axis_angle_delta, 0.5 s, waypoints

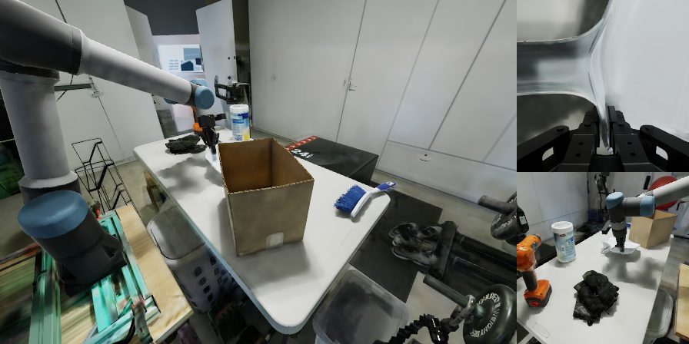R 523 120 83, -11 -31 -94, 9 -95 30, 7. Camera 138 -602 447, 58 62 -53, 72 -69 -2

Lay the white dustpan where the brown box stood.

position: -7.5 2.9 -1.2; rotation: 0.02 0.03 1.00 1.1; gripper: 0.0
